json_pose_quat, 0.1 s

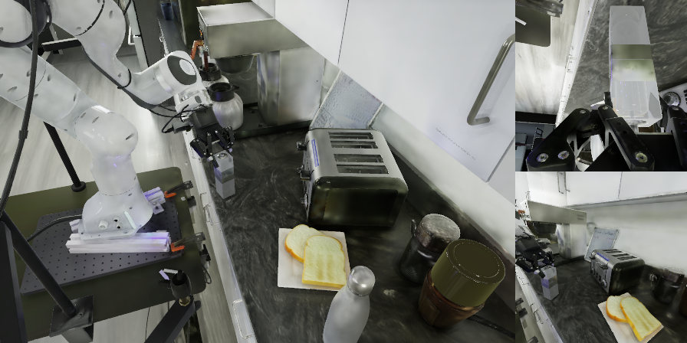R 311 -42 130, 21 -67 -71, 95 31 -1, 47. Camera 178 -796 737, 23 72 -65, 95 -31 0
{"arm": {"position": [0.311, -0.042, 0.130], "rotation": [0.306, 0.542, 0.749, -0.226], "gripper": 0.047}}

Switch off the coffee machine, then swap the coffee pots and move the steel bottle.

{"arm": {"position": [0.311, -0.041, 0.131], "gripper": 0.007}}
